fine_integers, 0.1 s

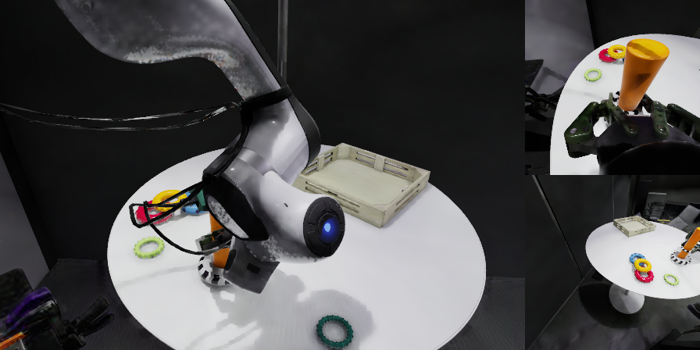R 501 -30 91, 13 81 -57, 99 -17 -1, 60. Camera 187 -481 528, 61 63 -48, 72 -69 -1
50100,-2989,9116,-17967,-15082,-9336,6019

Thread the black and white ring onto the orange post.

51095,-3337,5912,-18112,-15173,-9421,1981
